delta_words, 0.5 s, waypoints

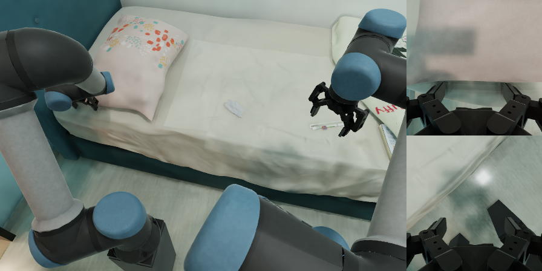R 344 551 461, 1 100 -2, 60 -2 -80, 85. L -515 837 790, 3 98 21, 99 0 -14, 85. Camera 864, 0 80 60, 100 0 0

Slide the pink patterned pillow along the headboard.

R right 0 L left 20 up 15 away 15 cw 1
